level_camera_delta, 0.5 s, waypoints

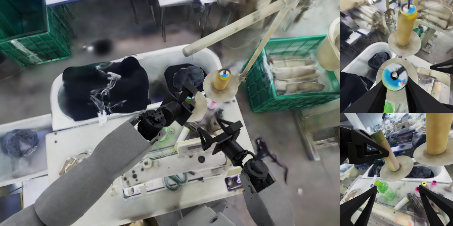R 145 704 138, -53 36 77, 84 31 44, 89. L 69 665 220, 57 62 53, 70 -3 -71, 34. Camera 1041, 0 97 26, 100 0 0

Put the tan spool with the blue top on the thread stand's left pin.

R499502498 L502500498500500500527
